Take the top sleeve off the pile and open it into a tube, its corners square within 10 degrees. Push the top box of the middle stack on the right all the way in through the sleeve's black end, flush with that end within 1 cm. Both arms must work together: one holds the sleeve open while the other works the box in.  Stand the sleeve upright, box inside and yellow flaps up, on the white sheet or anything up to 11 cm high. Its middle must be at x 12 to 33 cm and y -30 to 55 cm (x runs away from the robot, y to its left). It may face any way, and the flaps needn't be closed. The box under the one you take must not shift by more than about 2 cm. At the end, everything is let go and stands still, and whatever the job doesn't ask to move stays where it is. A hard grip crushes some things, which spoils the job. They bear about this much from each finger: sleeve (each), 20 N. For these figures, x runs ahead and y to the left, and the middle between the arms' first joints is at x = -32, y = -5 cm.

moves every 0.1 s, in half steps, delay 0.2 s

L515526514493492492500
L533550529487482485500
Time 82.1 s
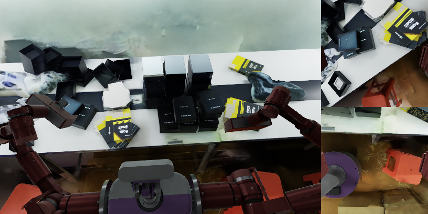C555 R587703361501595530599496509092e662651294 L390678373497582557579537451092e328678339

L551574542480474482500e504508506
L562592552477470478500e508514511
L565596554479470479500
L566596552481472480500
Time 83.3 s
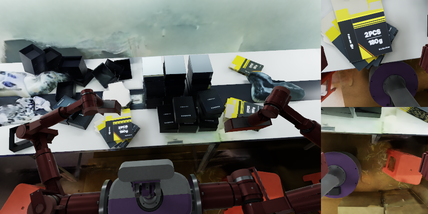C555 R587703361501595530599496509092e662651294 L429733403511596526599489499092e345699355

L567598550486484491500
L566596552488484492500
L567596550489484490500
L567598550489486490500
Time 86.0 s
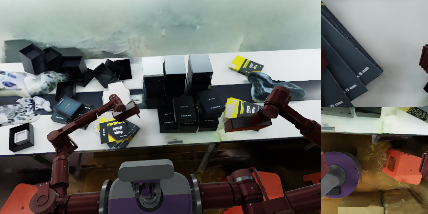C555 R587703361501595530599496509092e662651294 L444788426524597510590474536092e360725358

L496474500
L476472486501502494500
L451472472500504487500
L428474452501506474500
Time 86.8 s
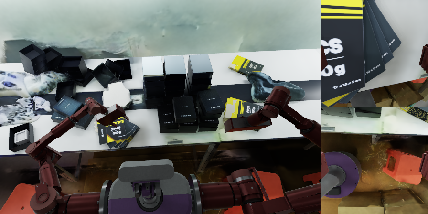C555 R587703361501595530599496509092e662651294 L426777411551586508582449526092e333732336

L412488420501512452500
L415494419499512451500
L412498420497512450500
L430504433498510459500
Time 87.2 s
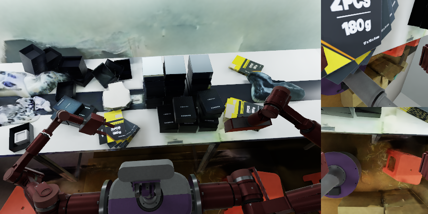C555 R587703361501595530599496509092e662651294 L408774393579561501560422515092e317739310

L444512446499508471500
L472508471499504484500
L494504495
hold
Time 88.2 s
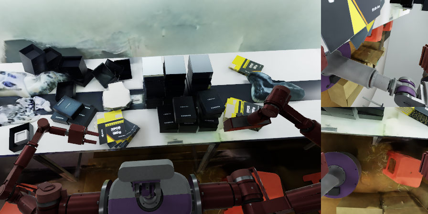C555 R584701364497594533599497517092e662651296 L393779384593536497537408511092e315745296

R439474557520460510500 L531522508502500492500
R438476555522460510500 L550506515
R436478554524460509500 L541498511
R437480552525462508500e500506513 L523498507
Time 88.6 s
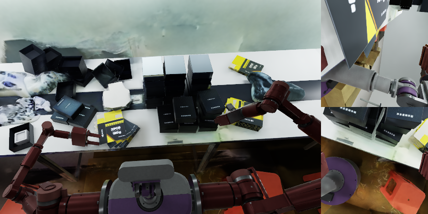C555 R570695377479587544589498546092e662652300 L399784386595530497530405510092e318749298

R435484551526464506500e498502514 L507496503501500498480
R435486551529464505500 L496492498502500496480
R433486552532464502500 L495490497502500496469
R431490551533466500500 L494490499503500495474
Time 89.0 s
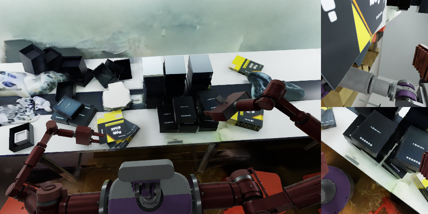C555 R556690388460575552572490569092e662653304 L402783386596530497530405509074e320750299

R431492551534468499500 L495490497503500495468
R431492551534470499500 L495490497500500496474
R429494550537472498500 L496494498500500496476
R429496550539474497500e476480535 L496498498501500498481
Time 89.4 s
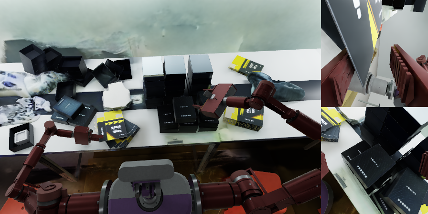C555 R541688400447560559553469579092e660653311 L401780386597526497526404508027e320751298

R429498546540474495500e471476537 L498498499501500498493
R431500542540476495500
R432502540540476495500 L503482499503502495500
R433504537540476495500 L505464498503502488500
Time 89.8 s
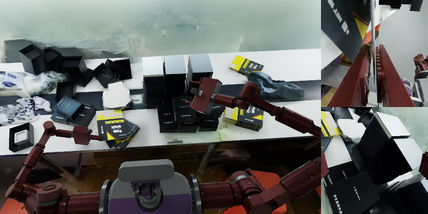C555 R525686410436542564536443574092e655650320 L400780386597525498525403507004e320751298

R436506531539476497500 L521434493504504482500
R438508528540474495500 L537410489506508478500
R440510522539474497500 L545408484505510480500
R442510519537472498500 L551412482504512487500
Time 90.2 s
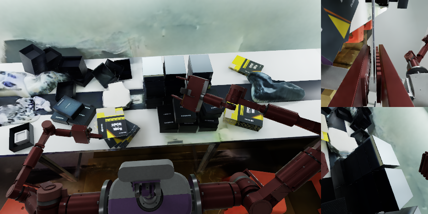C555 R511686417425525561521421557092e649651331 L404767384599512495513401504004e320752299

R446512512537470498500e487550558 L556414480503512490500
R451514505536470499500 L556416480503512490500
R455518496533468500500 L556416480503514493500
R458518491531466500500 L556414480503514495500
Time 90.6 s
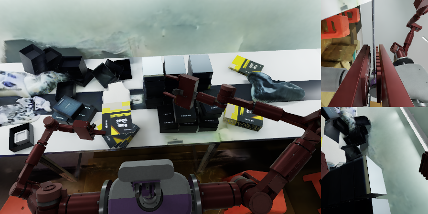C555 R499688420413509548510407535092e646659344 L416748380599504486504400502004e322752303

R461518484529462500500 L553412481502512496500
R464518478527460500500 L553412481502510496500
R469520472525460499500 L545408484504510497500
R472520466524458501500 L540406486503510499500
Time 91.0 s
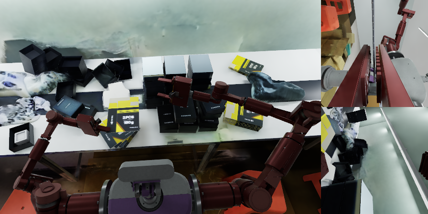C555 R491691416403500522503401515092e640664353 L428729376597500477500400500004e324750311

R478516472518468500500 L524424492
R485514480512478499500 L511442496
R492506489507488499500 L504470500
L500492500e506504505
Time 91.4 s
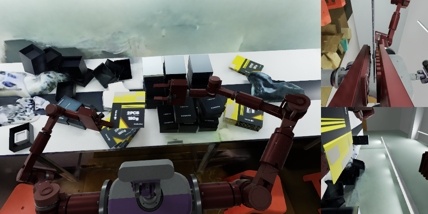C555 R486694410400499498501400501092e633665360 L434713374596500473500400500004e326747318

hold
hold
hold
hold
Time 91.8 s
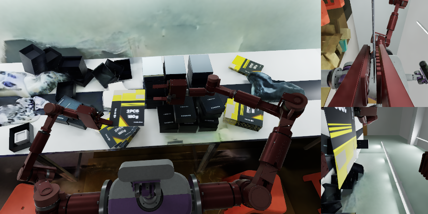C555 R486694411400500497500400500092e631665361 L434711374596500473500400500004e326747319

R498516517500500500460
R496534536500500500460
R490554548499500497460
R487568556499500497463
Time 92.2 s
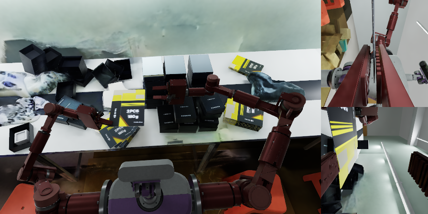C555 R486698414400500497500400500056e629668363 L434711374596500473500400500004e327747319

R478574551500500500482
R470578543500500500495
R457564528
R446546516
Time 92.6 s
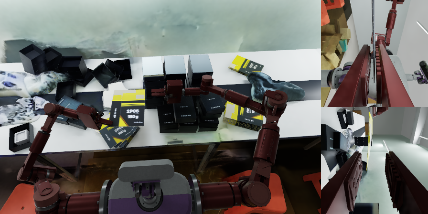C555 R481713425400501497499400499021e620677371 L434711374596500473500400500004e327747319

R431522505 Le509508504
R419504497 Le509510504
R443488495
R469478494
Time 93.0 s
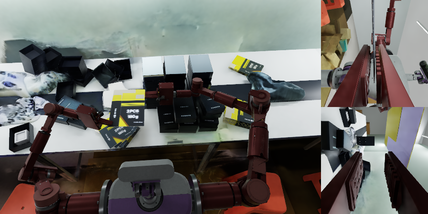C555 R467719427400501497499400500021e611682376 L434711374596500473500400499004e327748319

R487470494
R496462489
R500476478
R501492465
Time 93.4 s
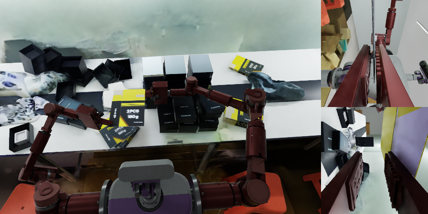C555 R463714425400501496499400500020e607680377 L434711374596500473500400499004e327748319

R501498470
R501496479
R502496492500500500484
R501498498500500500484
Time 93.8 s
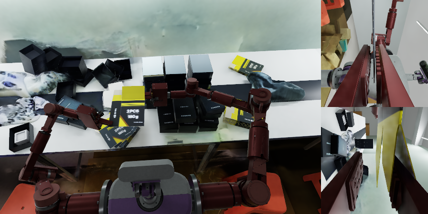C555 R463712419400501496499400500020e610678375 L434711374596500473500400499004e328748319

hold
hold
L503498517500502500506
L503494535500504500506
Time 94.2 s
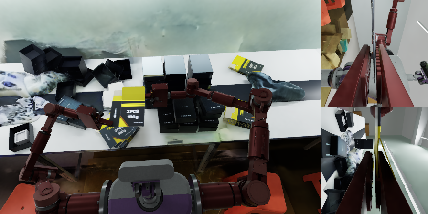C555 R463712419400501496499400500002e610678375 L434711374596500473500400500004e328748321

L504496538500506500500
L504498538
R500504500480500490500 L503496521
R501508498460502481500 L502494505499502502500
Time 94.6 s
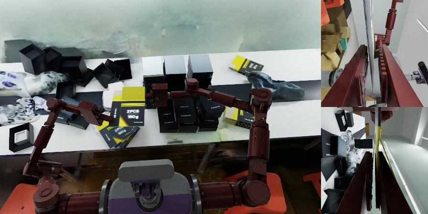C555 R463712419400501496499400500002e609675374 L434710381595500470499400499010e332747326

R501504498461504470500 L501490498499502506511
R502502496464506465500e446380465 L501484498499500511511
R502496496470508461500 L502478501499500515512
R504496497473508458500 L504472502500500518510
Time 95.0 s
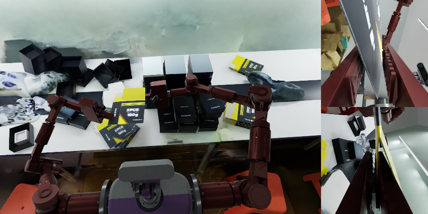C555 R463713419402520497480407531002e602659370 L435708382595503469503400500021e332743330

R502494496482506458500 L506464501500500522518
R502494496489506459500 L511460501500500527515
R499492497497504461500 L515456501501500529514
R498492499504500464500 L518458500500500531511
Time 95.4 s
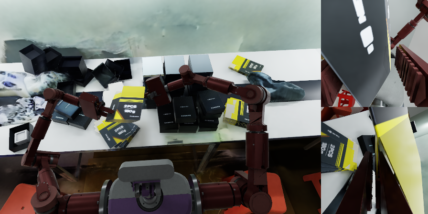C555 R464713418413549496456425549002e585637359 L437701382593519469520402501046e332732337

R498494499504498469500 L520464501500500531507
R499494497502498472500 L522468500500500533505
R498494499502500477500 L521470501500500531500
R498496499501500479500 L520474501501500529500
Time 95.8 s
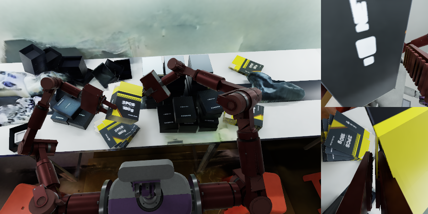C555 R464712418427569497438437548002e570628350 L441694382585541469544410502061e335716345

R500498500502500483500e478502496 L520480501500500527500
R498496499502500487500e490504502 L520482501499500524500
R500498500501498494500 L509494500500500513494
L501500498501502503494
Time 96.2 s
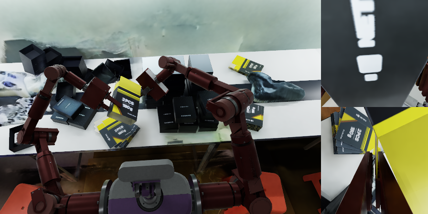C555 R465711418437578498431446548002e563627347 L445690382575558468562421503061e340703352

hold
hold
hold
hold
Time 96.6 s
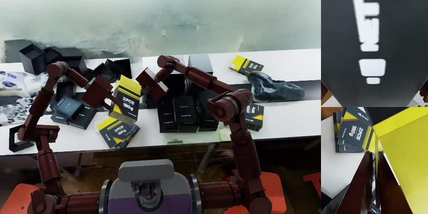C555 R464711418438578498430446547002e562627347 L445689382574559468563422502058e342700353

R504500497500500500509
R507502495500500500509
R519482498
R529464500
R537452502e538488494
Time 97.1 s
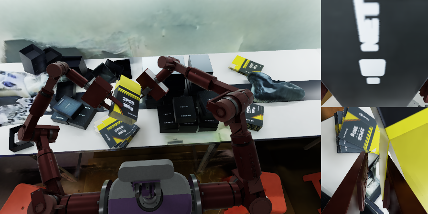C555 R466710417438579497430446547010e564626347 L445689382574559468563422501058e342700353

R543444503e546486493
R566462496502486514513
R584484487503470530513
R595494477510472540515 L511512514505490494500
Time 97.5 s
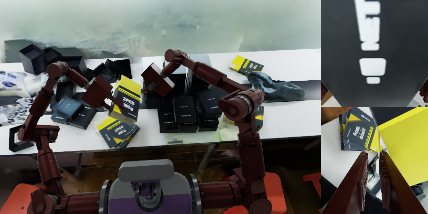C555 R476699417434575495430442542020e578625346 L445689382574559468563422501058e341701353

R600500468518476546513 L521524530511480487500
R602502463523482549515 L523532535514476485500
R603504461524488552512 L525534536515474483500
R602514454524494552514 L526536539513472482500
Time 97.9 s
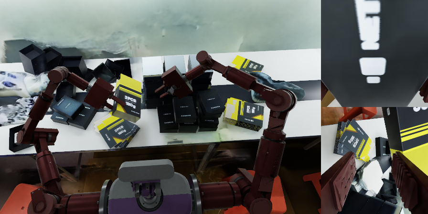C555 R497700410415552489447417518044e612634347 L449694388582555481556417503058e338707349

R603520456523502553512 L526536539512474484500
R601528456520510554515 L528536538514474485500
R600536457517516553513 L526536539515474483500
R591548464511524547516 L526536539515474483500
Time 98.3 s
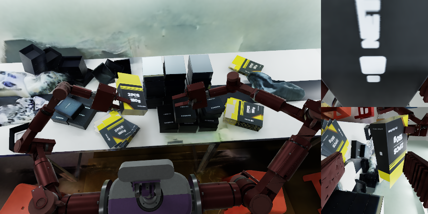C555 R519704399402516494484401498068e647657339 L455700397590544505544410504058e331718342

R584558469503532544514 L526536539515474483500
R568568479497540534510 L526536537515474483500
R557578488491544527507 L526538537514474485500
R538586496486544515500 L526538537514474485500
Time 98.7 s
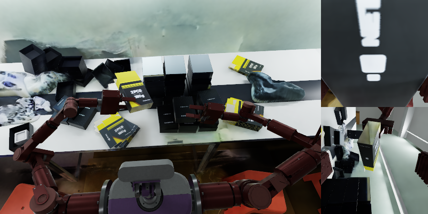C555 R536715393403484517515401491089e666682325 L461708406591529528530405501058e328727335

R523592507478544505500 L526536537515474483500
R503592517480538490500 L527536535517474484500
R488594525482534478500 L527536535517474484500
R482570523489522477500 L523532526512482488500
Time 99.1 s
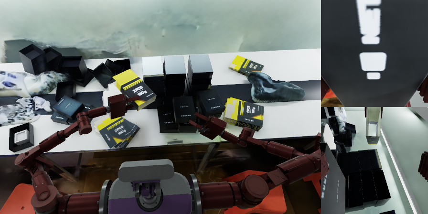C555 R541734395414485550515401495091e670693319 L466715415585513550518402496058e331739330

R481548517493510479500e491504524 L518524518507486490500
R489522510496504489500e494496517 L509510509503492495500e543556485
R497504501 L504506500
hold
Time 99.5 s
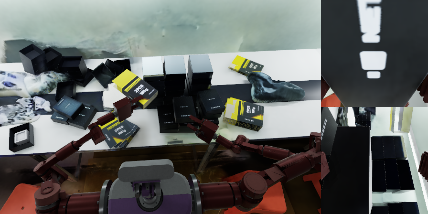C555 R538745399419500559500400500091e669696321 L470721419580505559512401492058e340756326

hold
hold
R492518503
R484534506
R471534515
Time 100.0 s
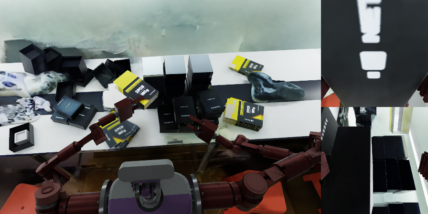C555 R537746399419499559501400499091e668698324 L470720419580504559511401492058e342757326

R462526524
R451516532
R444508538
R455504529e469512551
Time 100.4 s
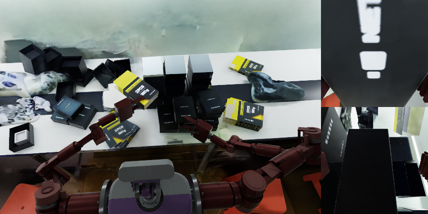C555 R529751404419499559501400499091e664703333 L470720419580504559511401492058e342757326

R468502520e475504539
R482500509500498500460
R495500502500498500460
R499500502501500498460
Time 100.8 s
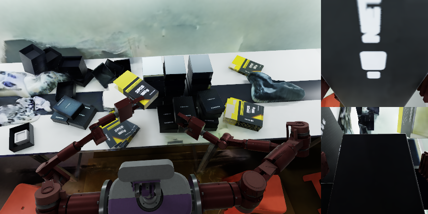C555 R522753409419499559501400500068e659706341 L470720419580504559511401492058e342757326

R500500500500500500460
R500502500500500500460
R500500500500500500460
R500500500500500500460
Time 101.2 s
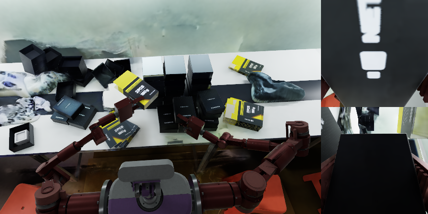C555 R522753409419500559501400500053e658706341 L470720419580504559511401492058e342757326

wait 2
R501484498
R500470496
R496442476498488499490
R492418456498476499490
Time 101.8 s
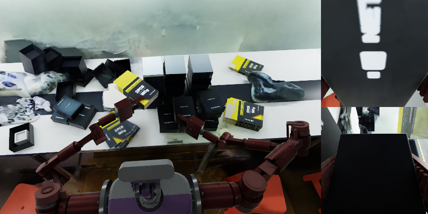C555 R522749407418501557501400503053e660700339 L470720419580504559511401492058e342757326

R488418441501466498490
R484428428499460497490
R480436422503456495490
R475442417502452496490
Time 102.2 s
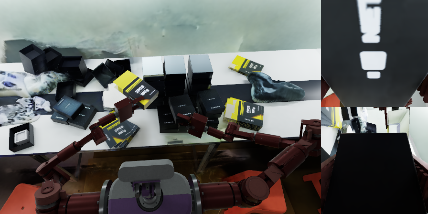C555 R519735395407503537500400508053e660685337 L470720419580504559511401492058e342757326

R465450421502450496490e439392535
R456452426499450497490e426408547
R455464460498466499490
R456478494500482500490
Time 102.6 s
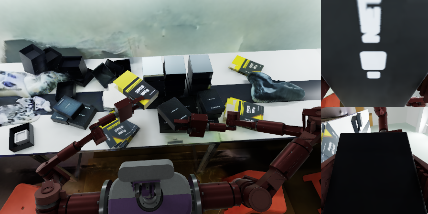C555 R512723377400504501496401510053e651665342 L470720419580504559511401492058e342757326

R473490500500492500490
R494498499
hold
hold
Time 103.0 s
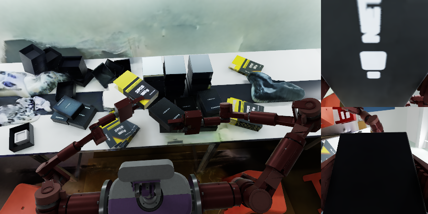C555 R506721376400504492495401509053e644660347 L470720419580504559511401492058e342757326

hold
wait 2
R487494518498502499490
R475488539
R471488533
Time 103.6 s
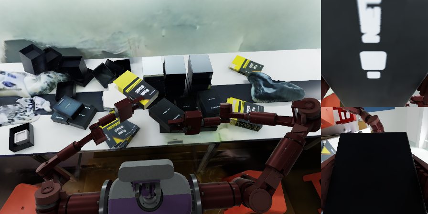C555 R505720378400505493495401510053e643659348 L470720419580504559511401492058e342757326

R470490521
R480490506
R488492492502502501490
R493512497511500510490
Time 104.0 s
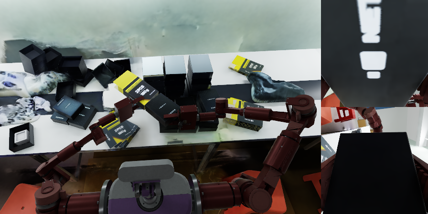C555 R500718383400505493495401510053e639660352 L470720419580504559511401492058e342757326

R496526503518496518490
R498534508517494519490
R498536513517492519490
R504524515512490512490
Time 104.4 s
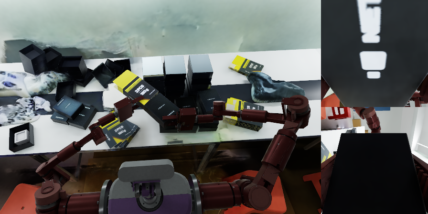C555 R499722383401495491505400498053e639668357 L470719419580503560511401491058e342757326

R508514515505488504490
R506504516503486499490
R503502517503486499490
R497500516503492499490
